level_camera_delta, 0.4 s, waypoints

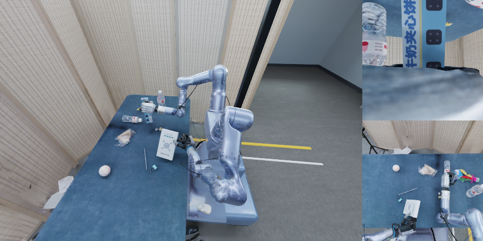R -275 668 900, -26 49 83, -96 0 -30, 50, tips -17 96 111, -35 138 128, -33 76 79, -49 76 68, -62 75 55. L -38 706 576, -96 12 26, 28 55 79, 21, tips 4 98 108, 24 119 137, 30 74 94, 41 75 75, 56 74 64. Camera 852, 0 68 74, 100 0 0

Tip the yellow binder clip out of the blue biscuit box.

R501502500500500499486t500500500i500500500 L520530464466517519493t500500501i500501500
